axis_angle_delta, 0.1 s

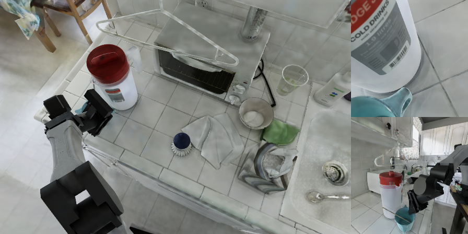R 392 330 52, 68 -20 -71, -48 -85 -23, 32. Camera 155 -15 800, 39 11 -91, 26 -96 -1

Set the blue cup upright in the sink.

position: 0.3 0.3 0.1; rotation: 0.95 0.07 0.32 1.2; gripper: 0.0
